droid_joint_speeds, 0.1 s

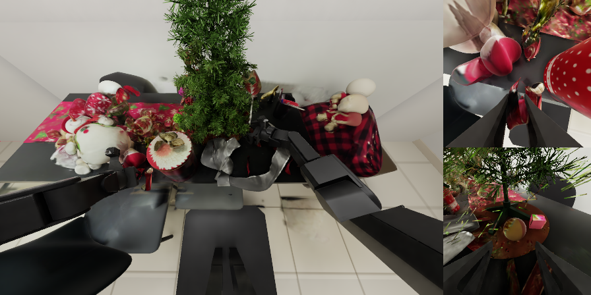R joints -25 19 24 -57 -11 47 -7, 622 -98 42, 52 82 -25, 85 -53 0, 73. L joints 13 -73 -62 130 96 62 -7, 366 361 87, 46 10 -88, 23 -97 1, 26. Torso joints 49. Base. Camera 220 22 559, 49 0 -87, 0 -100 0

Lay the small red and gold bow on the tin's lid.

[0.15, 0.30, -0.14, -0.33, -0.26, 0.15, 0.14, 0.26, 0.08, -0.28, -0.28, 0.08, -0.49, -0.53, -0.29, 0.79, 0.000, 0.000, 0.000, 0.00]
